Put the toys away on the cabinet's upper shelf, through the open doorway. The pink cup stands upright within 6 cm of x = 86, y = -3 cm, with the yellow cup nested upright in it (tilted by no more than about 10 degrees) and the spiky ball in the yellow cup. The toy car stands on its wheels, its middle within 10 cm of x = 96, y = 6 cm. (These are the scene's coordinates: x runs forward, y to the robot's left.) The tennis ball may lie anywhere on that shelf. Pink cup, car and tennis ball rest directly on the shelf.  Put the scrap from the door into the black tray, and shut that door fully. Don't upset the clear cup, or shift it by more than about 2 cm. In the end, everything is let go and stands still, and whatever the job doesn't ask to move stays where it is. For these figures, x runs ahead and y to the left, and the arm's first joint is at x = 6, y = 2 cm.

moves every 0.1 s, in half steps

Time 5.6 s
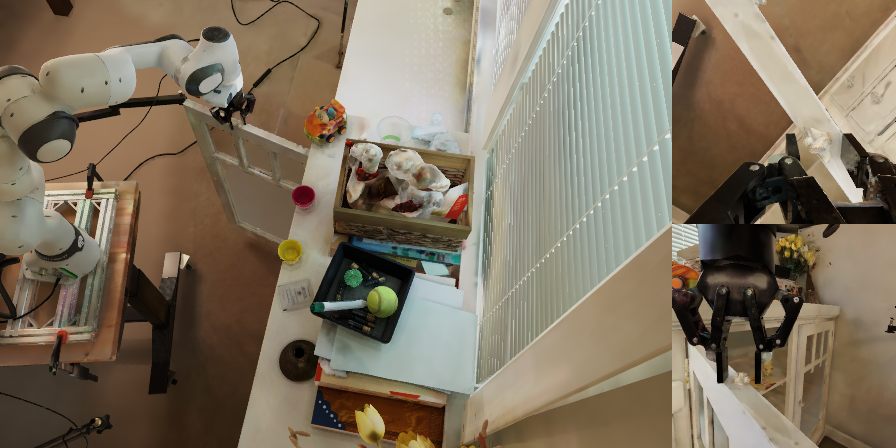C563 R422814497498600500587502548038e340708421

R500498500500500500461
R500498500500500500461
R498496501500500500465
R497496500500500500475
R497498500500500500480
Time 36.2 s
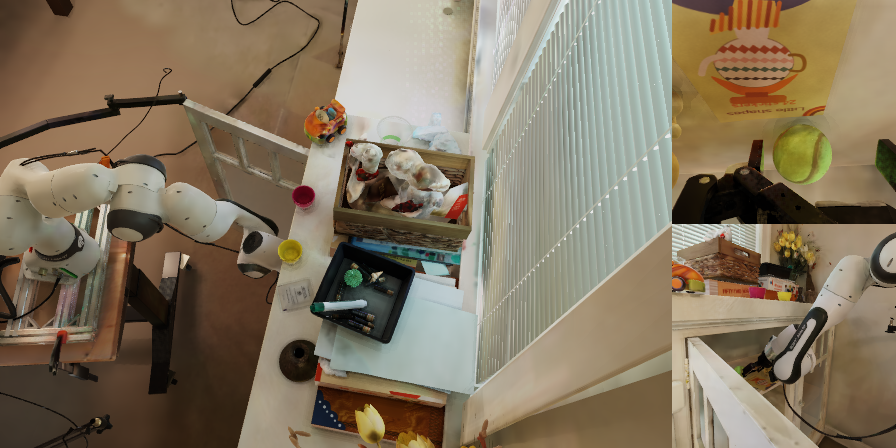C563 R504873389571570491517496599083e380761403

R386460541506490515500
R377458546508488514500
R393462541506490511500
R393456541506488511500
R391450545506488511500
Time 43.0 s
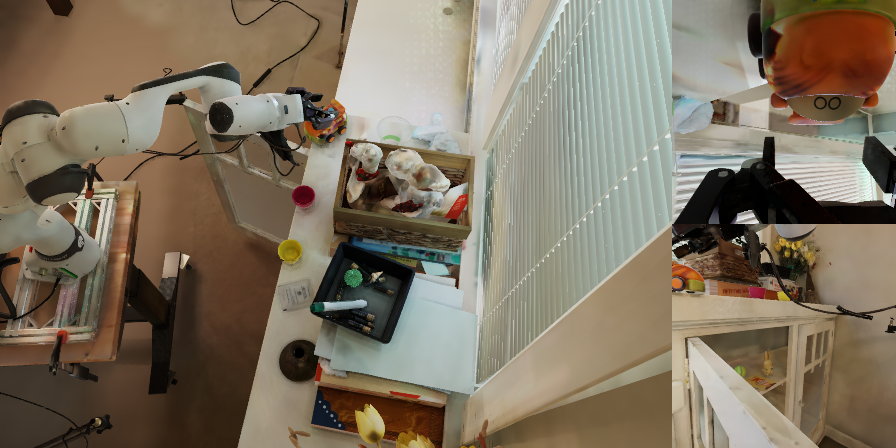C563 R495766477567552553439499579068e350713401

R518512517503494500500
R522510516
R525508516503496498500
R526508521503494498500
R525510523503494498500
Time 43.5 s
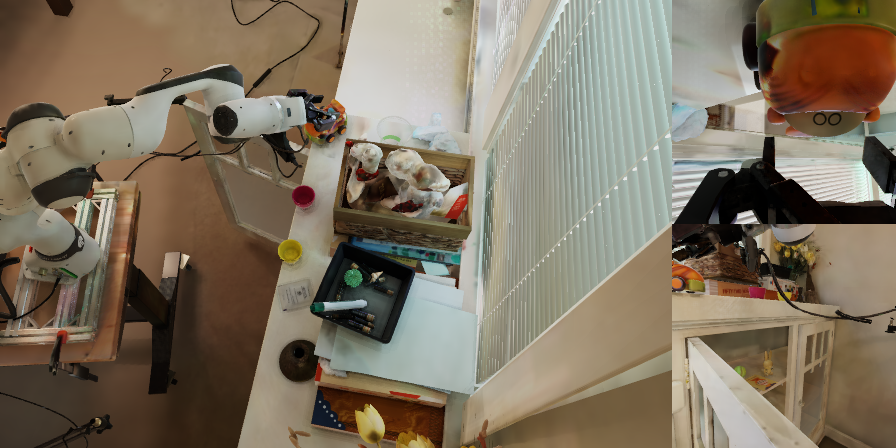C563 R496769478566552554437498578068e353715400

R527508522503494498500
R527508522
R529508521
R530508523
R530510523
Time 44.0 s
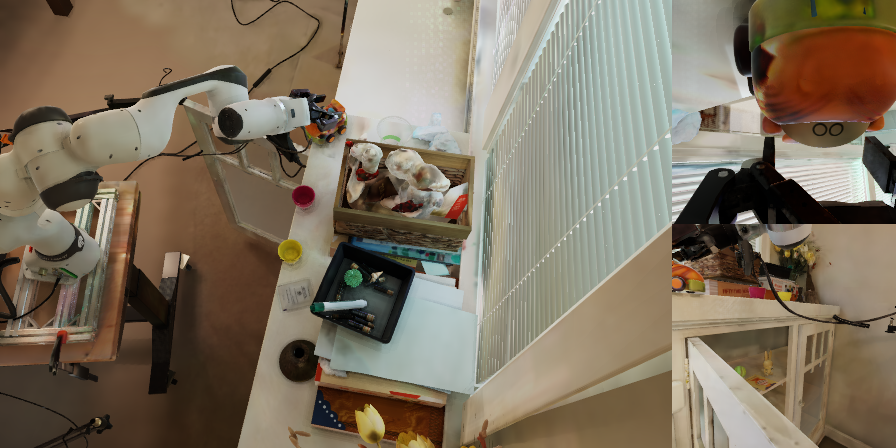C563 R497771480565551556436496577068e355718400

R529508518
R529508515
R532508516
R532510516
R529508515
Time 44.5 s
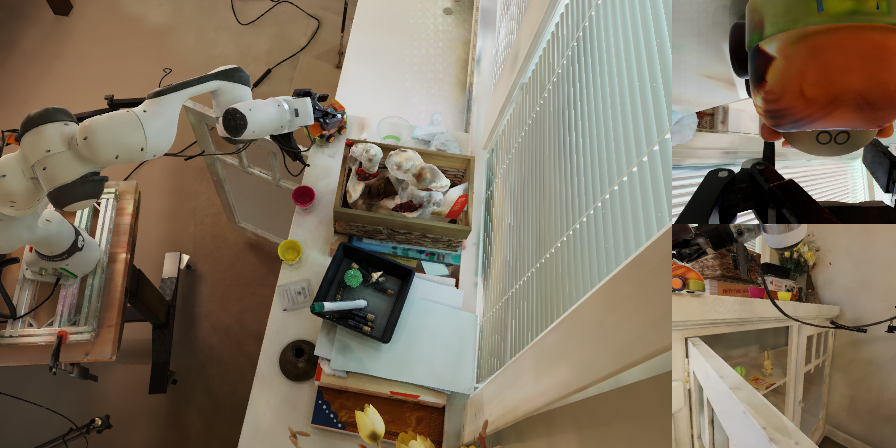C563 R499772482565551557436497577068e357719401

R525506513
R523504510
R520502507
R519502508
R516502508
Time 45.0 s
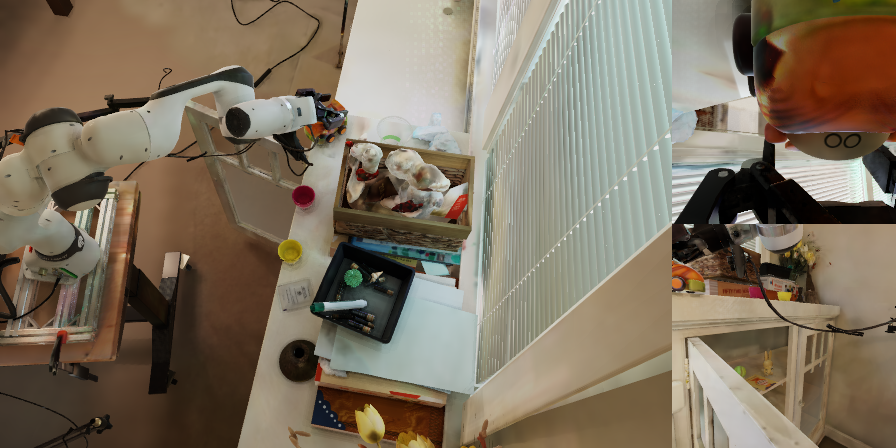C563 R501773483565551556435498576068e359721402

R510502507
R505500504
hold
hold
hold
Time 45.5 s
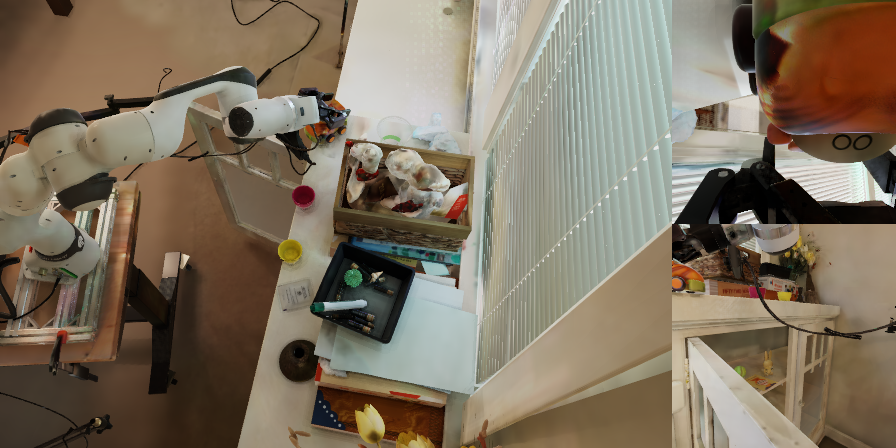C563 R503773484565550557436498577068e360722402

R496500498
R494502499
R496502498
R496502498
R494502499
R496502498
R496500498
R496500498
R496500498
R498500497
R498500497
R498500497
R496500498
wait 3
R497500500498500501460
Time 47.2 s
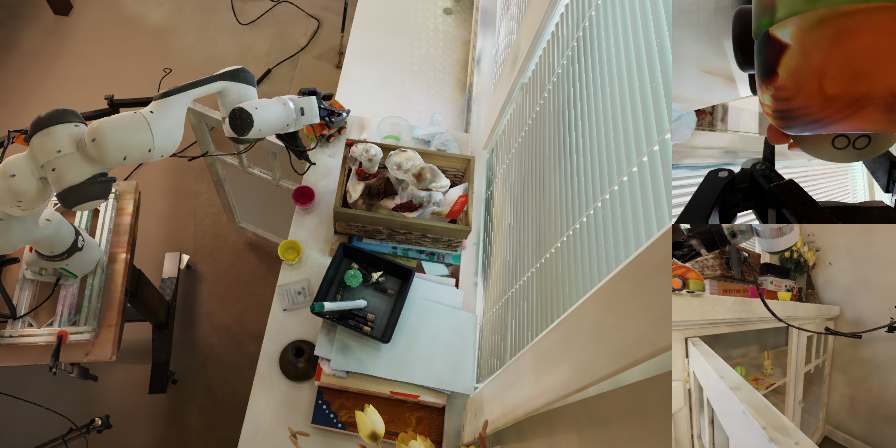C563 R503773484565551557436497576068e360722402

R497500500500500500460
R499500498500500500460
R499500498500502500460
R500500500500502500460
R500500500500502500460
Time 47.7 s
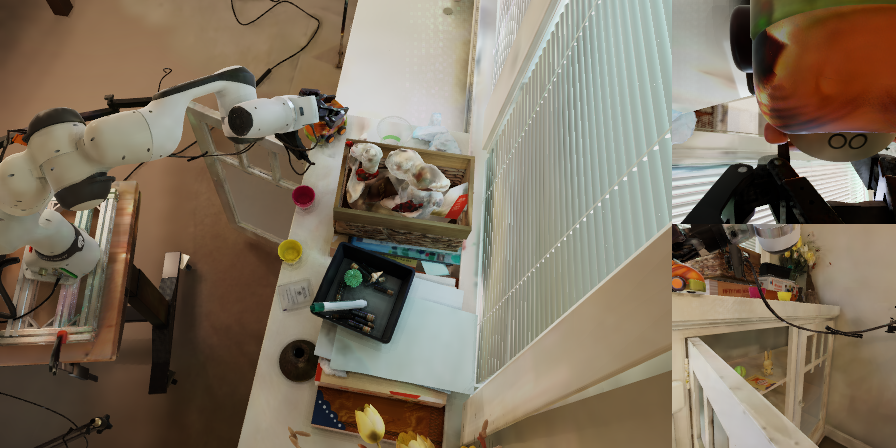C563 R502773484565551556436498576050e360722402

R500500500500500500460
hold
hold
hold
R488468494500502500490
R475436487500504503490
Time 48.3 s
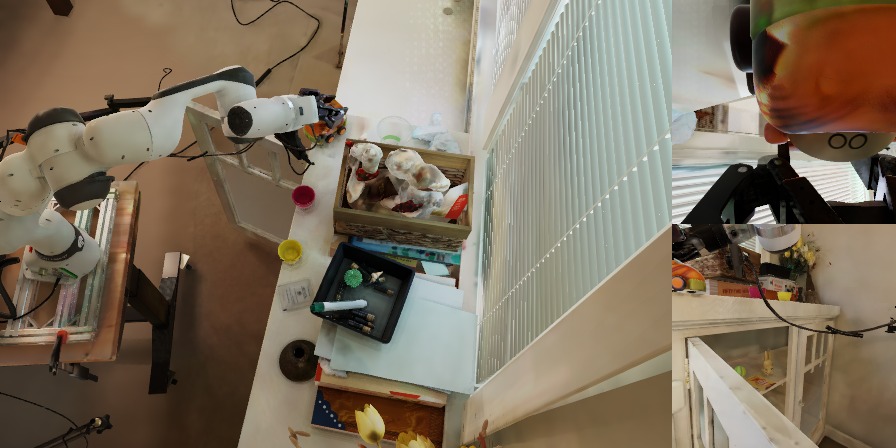C563 R502773483565551556436497577050e359721402

R447442480496508508490
R421458472491512512490
R401482469489514516490
R418496474490512513490
R415510474491512514490
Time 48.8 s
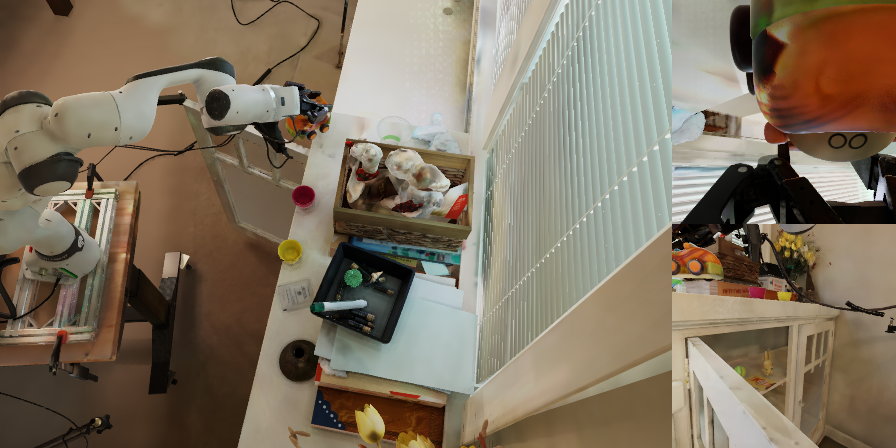C563 R490766480565557550441497581050e346710405

R414520472491514514490
R407526473492516516490
R421518482492512513490
R423520478494514512490
R424524470494516512490
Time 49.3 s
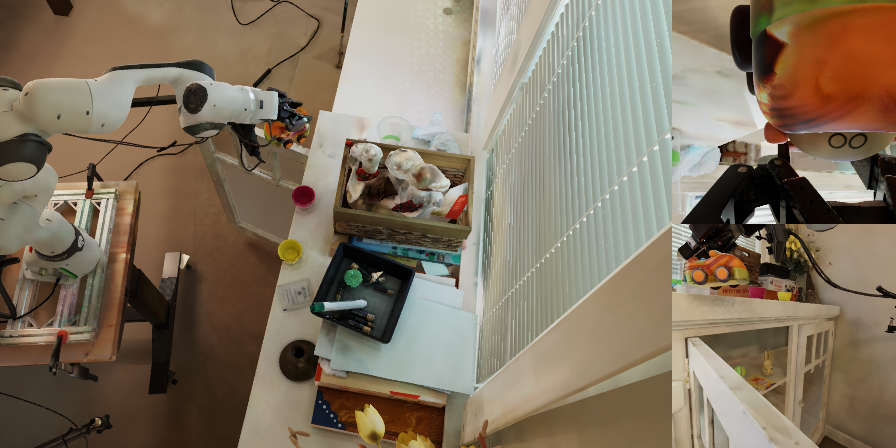C563 R477772474564565541449496586050e334703409

R421534462492518513490
R437526470493512510490
R451532462493514508490
R465536454496514505490
R472546443496518505490
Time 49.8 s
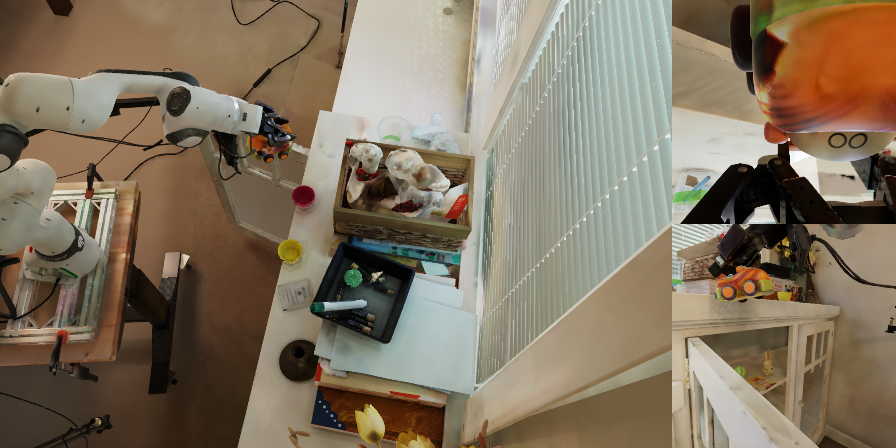C563 R467780464563572531461495592050e325700410

R483534460498512501490
R490540467500510500490
R498548471502508499490
R503558468500508497490
R507548480500506497490
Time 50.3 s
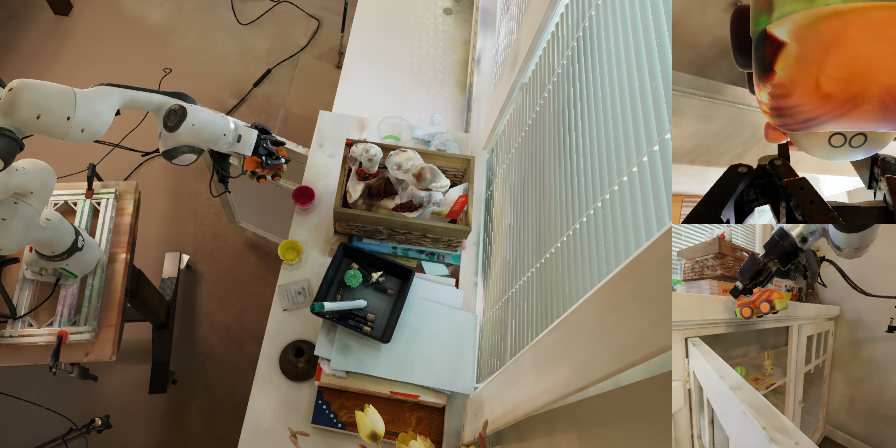C563 R465790452563574524470495595050e325700409

R513558488500504497490
R517566492502502499490
R520578493502502499490
R520564500
R524568502503500498490
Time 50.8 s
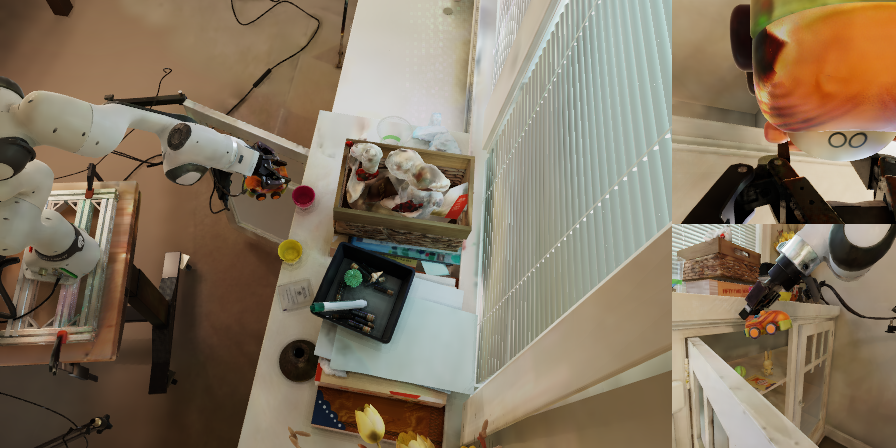C563 R465802445563575520475495597050e331702408

R525574503503500498490
R527582499502500499490
R525568506
R528572504499500496490
R536574501501502494490
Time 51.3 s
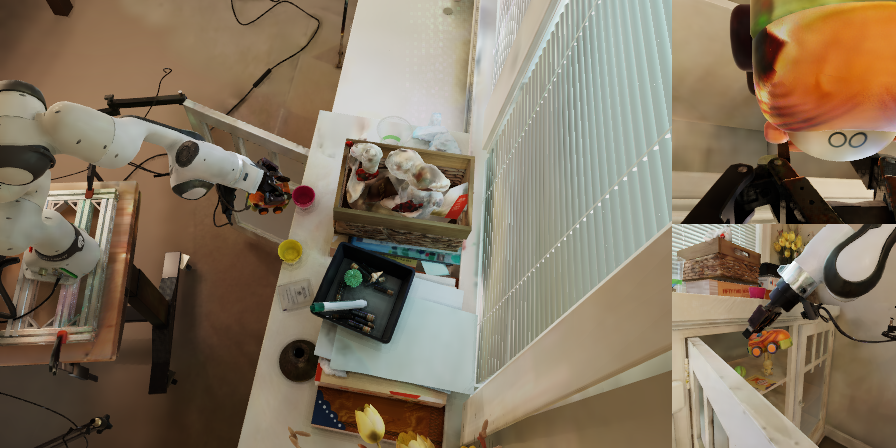C563 R466815440562577518478494597050e338706408

R540582497501504494490
R538568504
R547568499500504493490
R556570495500508490490
R563576490499512488490
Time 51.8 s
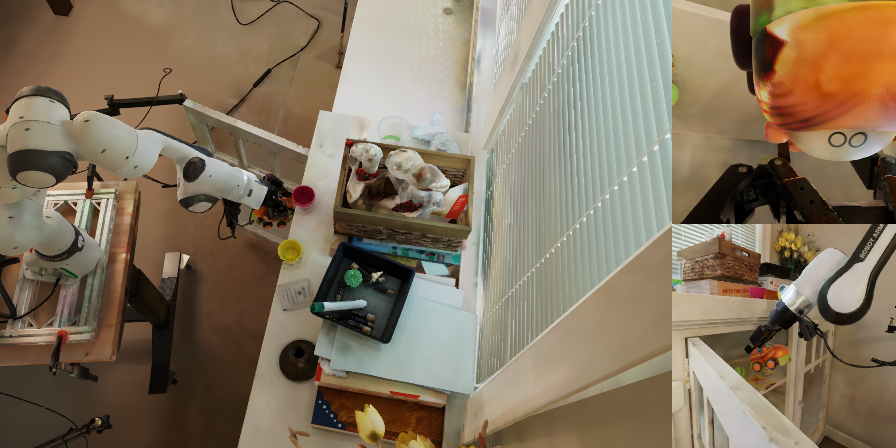C563 R469828434564576514485495599050e348712410

R556564498500508490490
R564566494499510488490
R570566487496514485490
R577570479495518484490
R567560492496514485490
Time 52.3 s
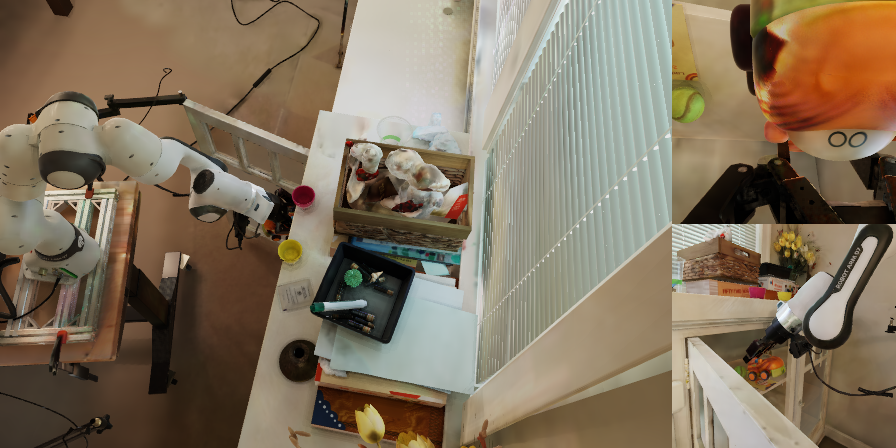C563 R476839427568573506496496600050e358721415

R573562490495514484490
R578562484494518482490
R586564475494524479490
R575554486494518482490
R578556491493516480490
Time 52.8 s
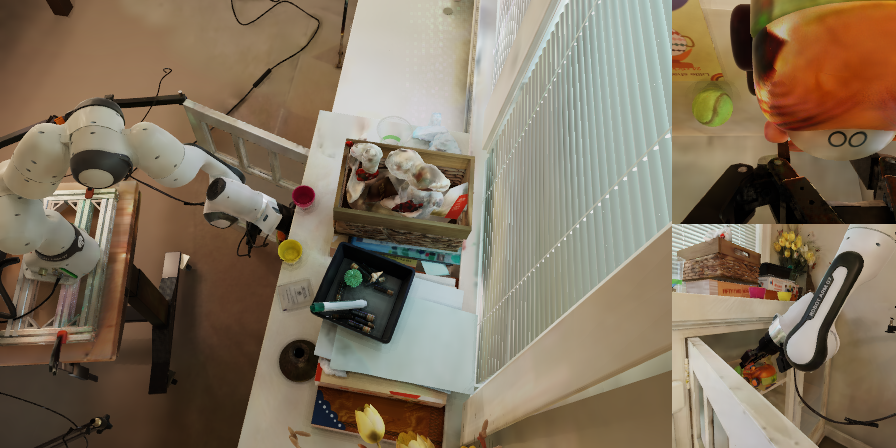C563 R484847420573568496508497600050e366732421

R584558489493516480490
R593562480493520478490
R579554488493514480490e537620562
R586554498493510480490e535626556
R591554504493504480490
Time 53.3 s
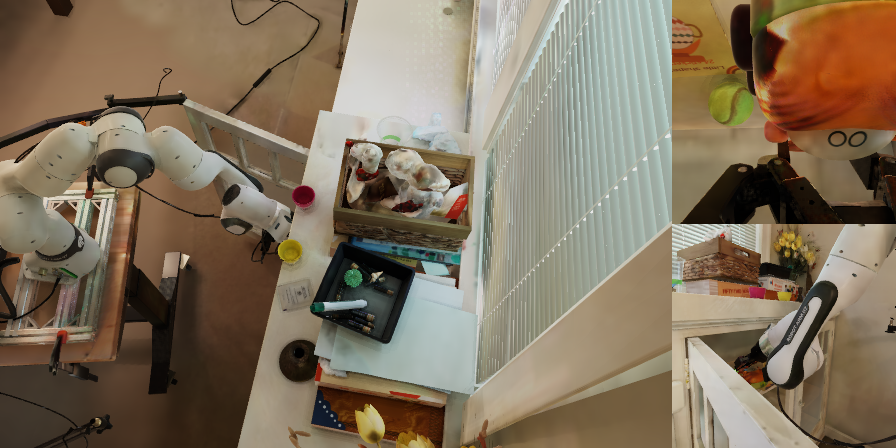C563 R497854414577562486520498598050e373748429

R602556508494502482490
R586552510495500486490
R589552518496496488490
R595552529496490491490
R601550534496486491490
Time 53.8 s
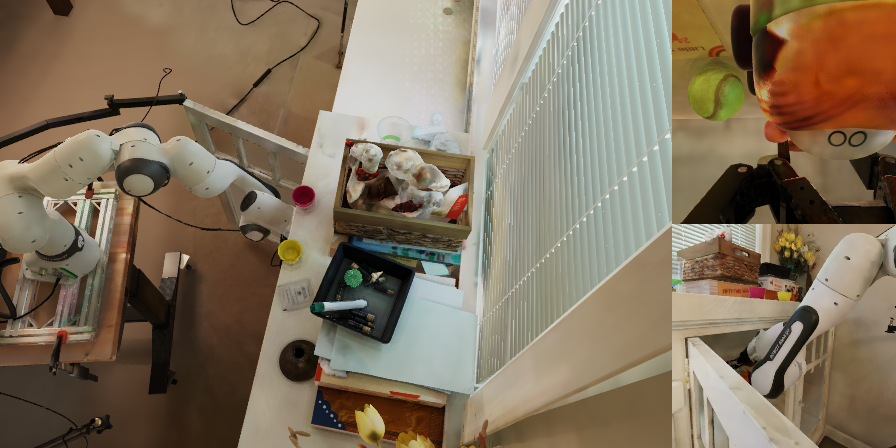C563 R509858413581556484520499598050e376762431

R587546529497486492490
R579544528497484492490
R569542528496482495490
R563540530498482497490
R556538530498484497490
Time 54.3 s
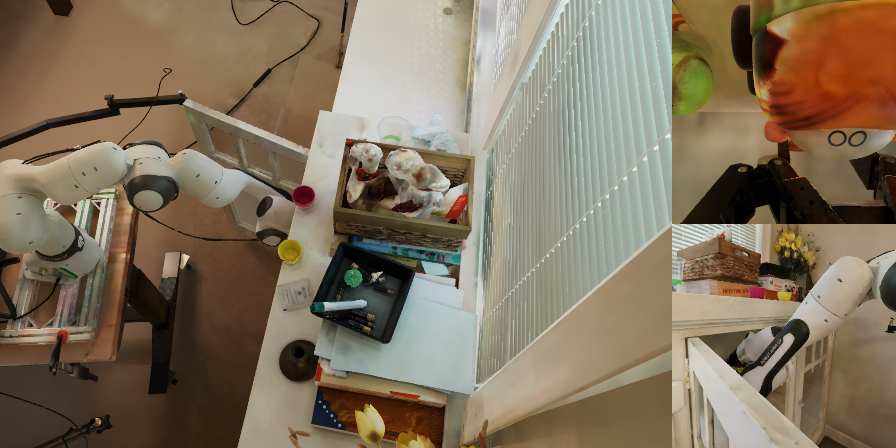C563 R523861416583554489513500599050e379776427

R547536529500486497490
R537534529500486497490
R532534529500488497490
R528532524500488497490
R525532523500490497490
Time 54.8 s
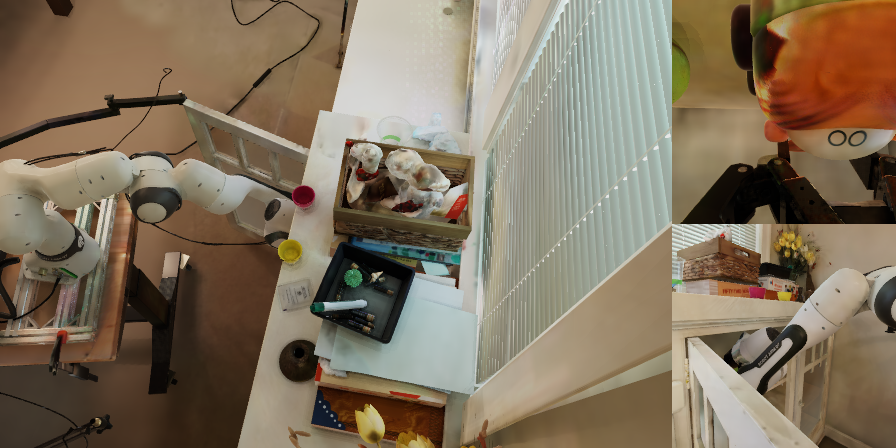C563 R528862418584554493508500600050e380783423

R525532523500490497490
R519530521500490497490
R513530520500492497490
R508528517502494499490
R504528515
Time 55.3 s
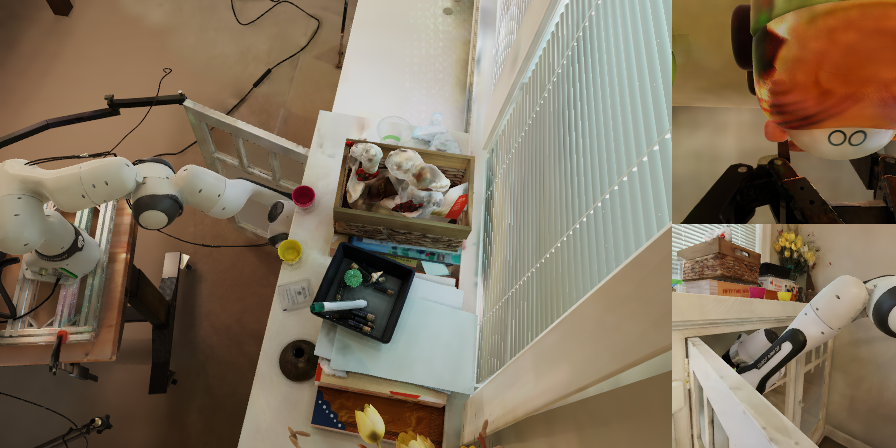C563 R531863418585553495506500600050e380787421

R502526516
R502526516
R502520513
R504508509
R508496507
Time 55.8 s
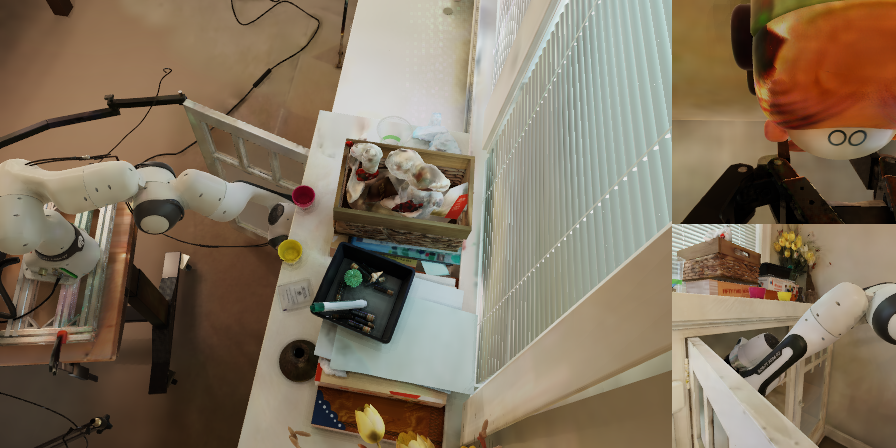C563 R530867420584554497505499600050e380791420

R508488504
R507488502
R501494502
hold
R496504501
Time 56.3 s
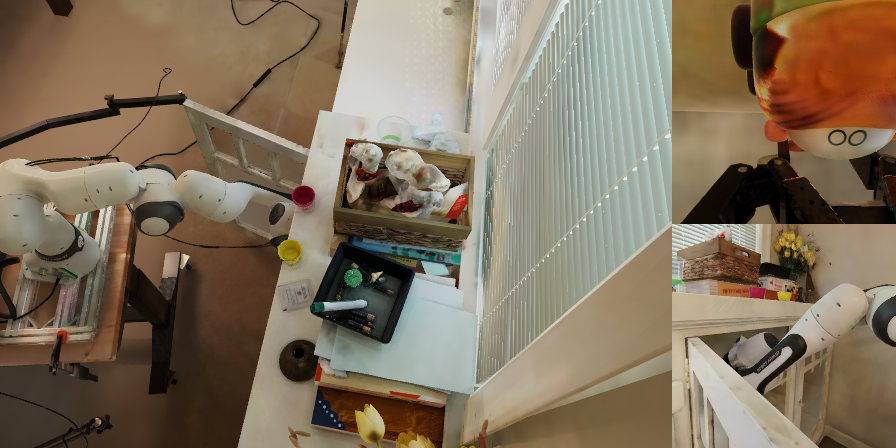C563 R532866421585552497503499600050e380792419

R496504498
R496504498
R496502498
R496502498
R496502498
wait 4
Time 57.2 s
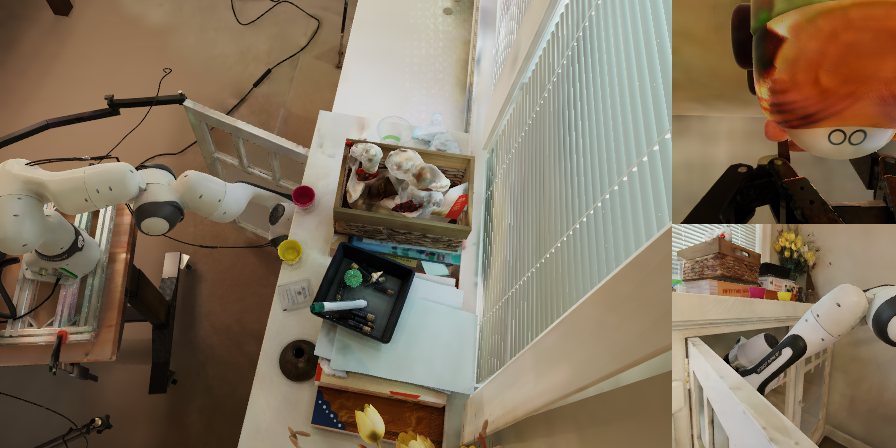C563 R531867420585553497504499600050e380792419

R500496500
R500496500
R500496500
R500502500
R500508500
R500514500
R500520500
R500524500
R501530502
R501530502
R505528504
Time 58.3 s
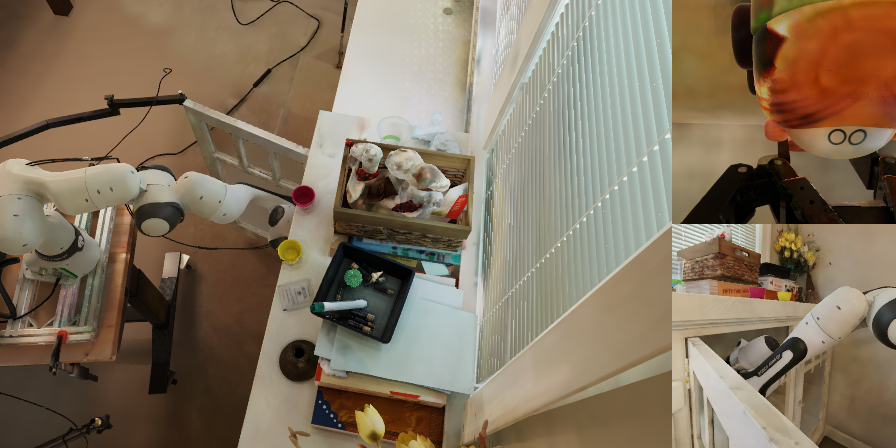C563 R530869420584554497504500600050e379793419

R506528505
R505534506
R503534508
R500500500
R500500500500500500490
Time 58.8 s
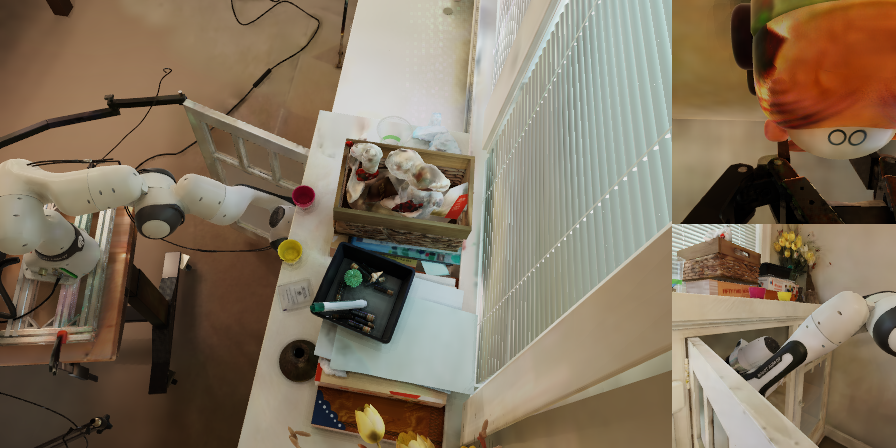C563 R531869419585552497504500600050e379796419

hold
hold
hold
R500500500500500500514
R500500500500500500513
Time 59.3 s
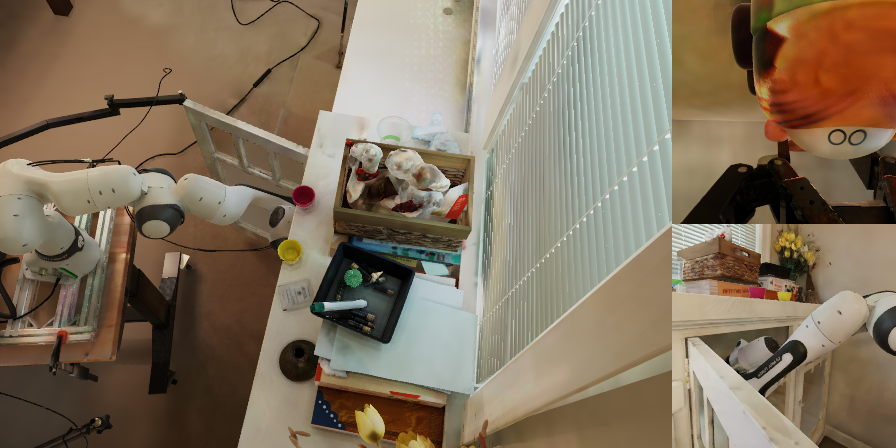C563 R531869419585552497504500600053e379795419

R473488501500500503513
R444476502499500506507
R435476504499500508500
R414476510501498514500
R401480512500498517500
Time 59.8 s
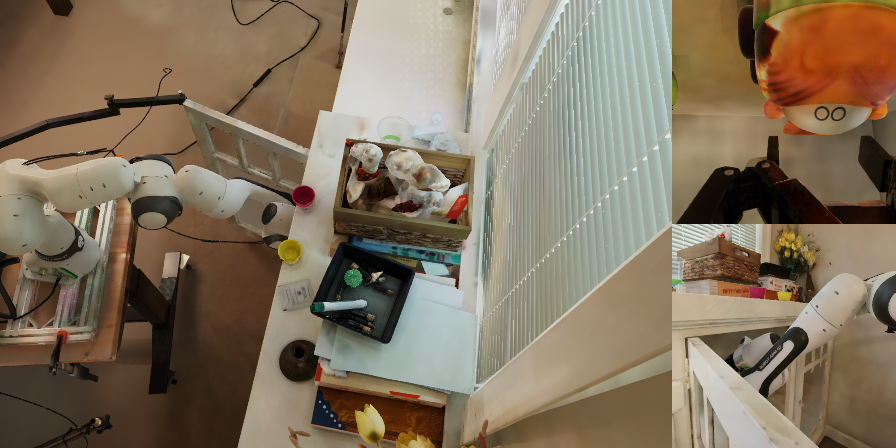C563 R525865420585553497504499600063e380782421

R387482510502500519500
R402488504502500516500
R399498506502500516500
R396506509505500516500
R390514511505500516500
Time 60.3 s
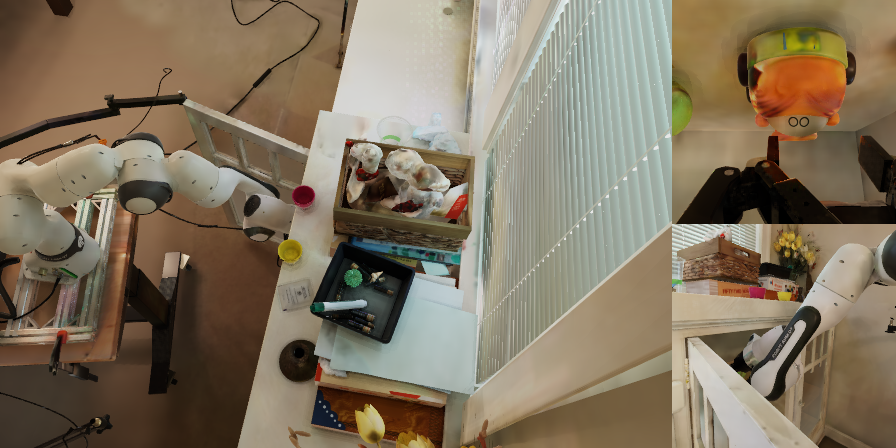C563 R509864423580560498504497600063e379763422

R410512508505500514500
R411502505505500514500
R408494502506502515500
R401486502509502516500
R423486498507502512500
